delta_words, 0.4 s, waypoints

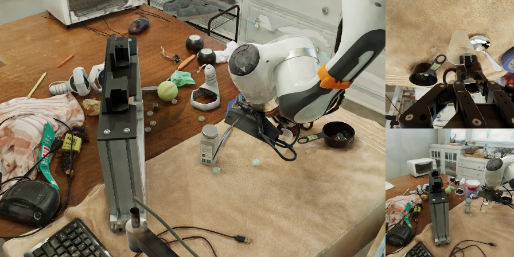R 231 767 960, 38 81 44, -75 -1 66, 24. Camera 879, 0 64 77, 100 0 0

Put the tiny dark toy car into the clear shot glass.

R right 11 up 2 away 2 tipaway 5 ccw 2 tipright 5 close 24
